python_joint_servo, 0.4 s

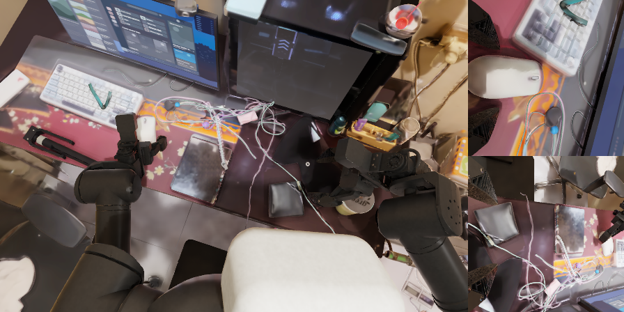R joints -27 -37 36 -127 14 58 81, 375 -56 197, 1 57 -82, 100 0 0, 84. L joints 10 8 25 -113 21 62 8, 403 447 14, 60 24 -76, 37 -93 0, 82. Camera 104 65 1052, 30 9 -95, 30 -95 0
right.servo_j([-0.467, -0.639, 0.631, -2.224, 0.253, 1.015, 1.412])
right.gripper.move(0.084)
left.servo_j([0.181, 0.138, 0.437, -1.977, 0.363, 1.083, 0.139])
left.gripper.move(0.082)

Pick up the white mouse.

left.servo_j([0.202, 0.184, 0.414, -1.954, 0.457, 1.043, 0.205])
left.gripper.move(0.068)
